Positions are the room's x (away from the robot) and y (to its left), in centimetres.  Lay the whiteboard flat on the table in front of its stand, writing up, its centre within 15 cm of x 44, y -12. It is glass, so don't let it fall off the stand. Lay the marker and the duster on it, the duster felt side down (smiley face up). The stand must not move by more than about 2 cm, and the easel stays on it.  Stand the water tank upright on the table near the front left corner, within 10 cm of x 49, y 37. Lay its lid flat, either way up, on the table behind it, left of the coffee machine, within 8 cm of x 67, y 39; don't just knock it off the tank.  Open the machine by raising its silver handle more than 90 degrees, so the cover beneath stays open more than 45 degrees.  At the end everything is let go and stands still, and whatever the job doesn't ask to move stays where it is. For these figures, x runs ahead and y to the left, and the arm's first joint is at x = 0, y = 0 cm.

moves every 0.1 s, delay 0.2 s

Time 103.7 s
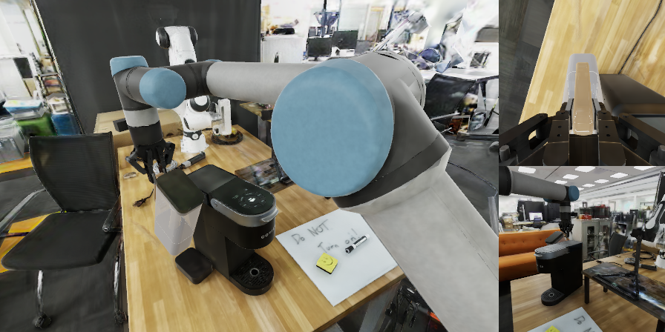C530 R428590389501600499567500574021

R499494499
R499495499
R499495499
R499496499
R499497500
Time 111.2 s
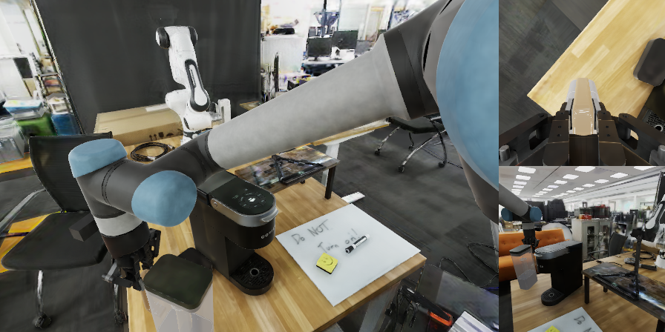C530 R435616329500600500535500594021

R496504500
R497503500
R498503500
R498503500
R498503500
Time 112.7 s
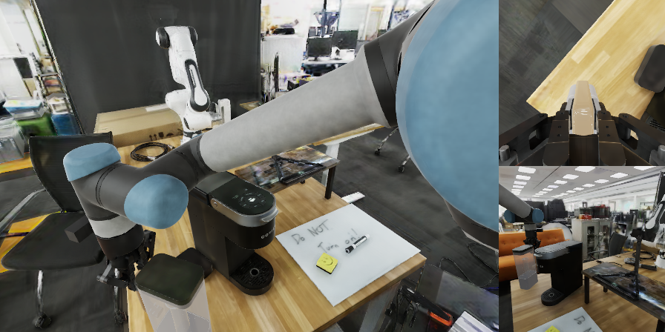C530 R431618330500600500535500594021

R499502499
R500502499
hold
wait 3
R500501499500500499540
R500500499500500499540
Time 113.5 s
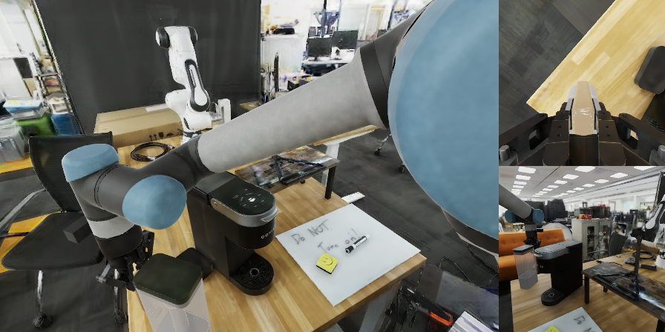C530 R431619330500600500535500594021

R500495500500500500540
R501490500500500500540
R500485501500500500540
R500482501500500500530
R499485502501500501518
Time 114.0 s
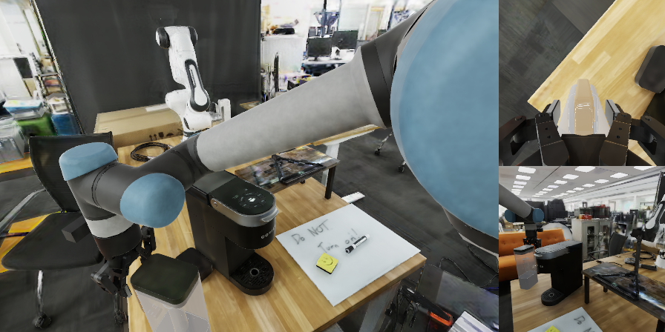C530 R431617330501600499535500594061

R500484501501500501506
R500482502
R500484501
R499483501
R500482501
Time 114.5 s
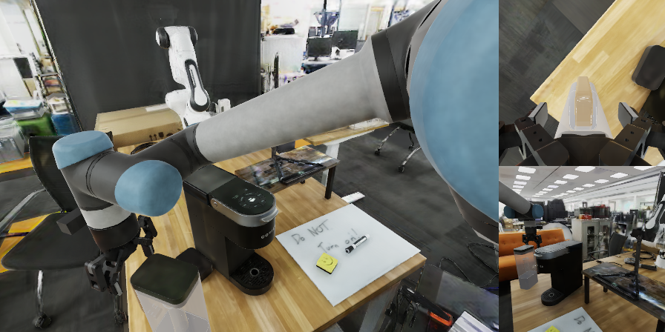C530 R431612330501600500535500594085

R500483502
R500483502
R499481502
R499483502
R500483502
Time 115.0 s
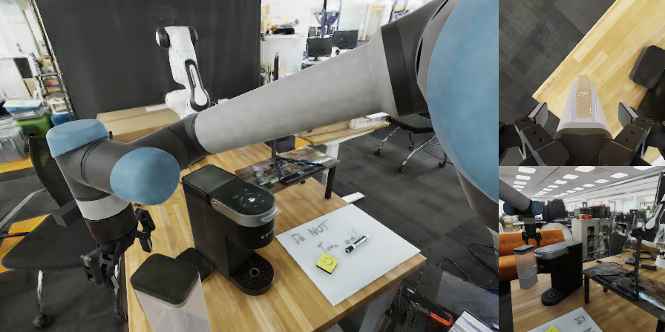C530 R431606330501600500535500594085

R500482501
R500484501
R500490502
R500494502
R500494502
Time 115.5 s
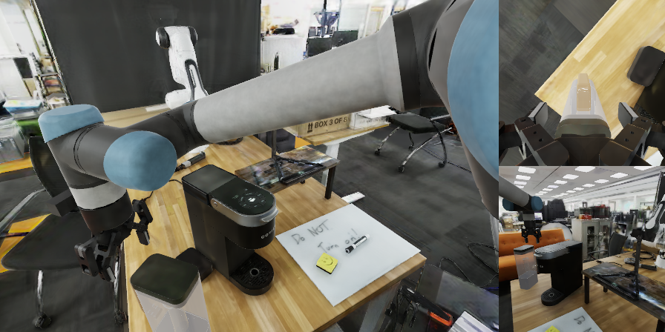C530 R431602330501600500535500594085

R500496501
R500498501
hold
hold
hold
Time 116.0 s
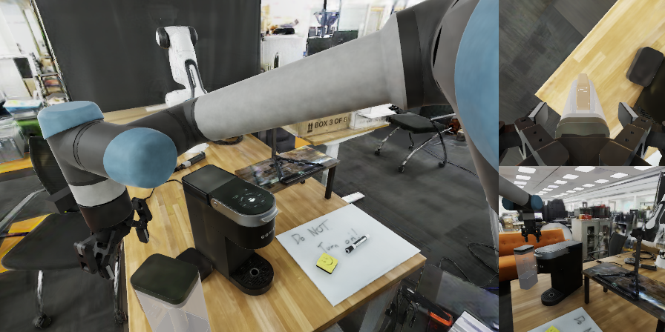C530 R431601330500600500535500594085

R504500499499501497500
R513501496497501492500
R525501491494500484500
R534501487492500479500
R537498485491500477500
R534496486492500480500
R524497490494500486500
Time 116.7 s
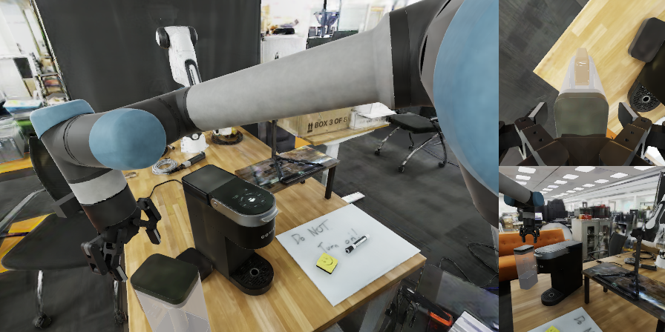C530 R442599326524597491536500593085

R511501495497500493500
R502504498
R499505499
R500504499
R500504499
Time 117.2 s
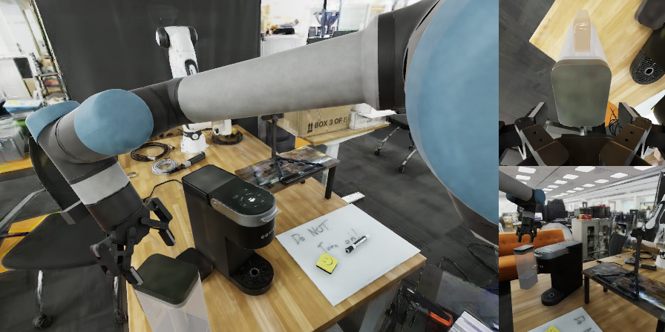C530 R448597324535593486536500593085

R500503499
R500503499
hold
hold
hold
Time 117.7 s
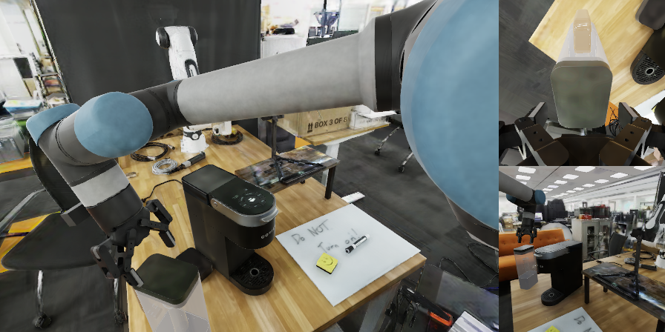C530 R448598323535593486536500593085

hold
R501507499
R504520497
R505524497
R504516498
R501505499
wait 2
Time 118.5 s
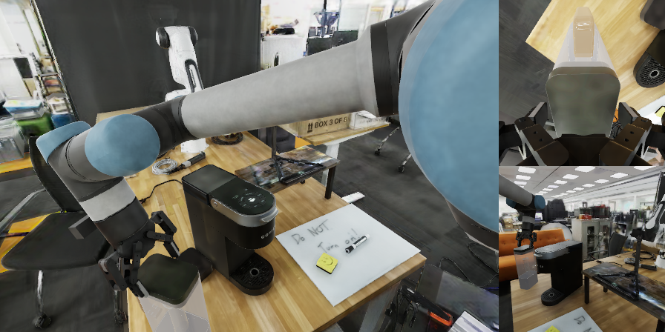C530 R449605323535593486536500593085

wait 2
R500500500500500500460
R500500500500500500460
R500500500500500500460
R500500500500500500460
R500500500500500500460
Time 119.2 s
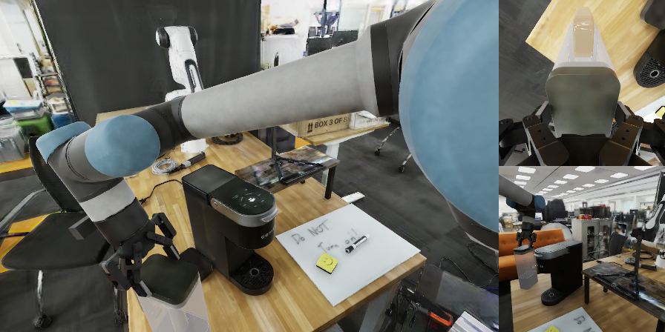C530 R449605322535593486536500593074

R500500500500500500460
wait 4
R500494500
R500488500
R500483500
R500481500
R499485501
